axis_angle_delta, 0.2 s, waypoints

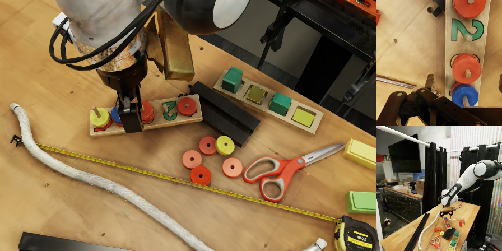R 632 -99 50, -5 0 -100, 58 82 -2, 78. Camera 766 185 555, -31 -34 -89, -74 68 0

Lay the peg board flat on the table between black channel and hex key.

position: -0.1 0.2 -0.7; rotation: 0.97 0.23 -0.10 1.1; gripper: 7.8
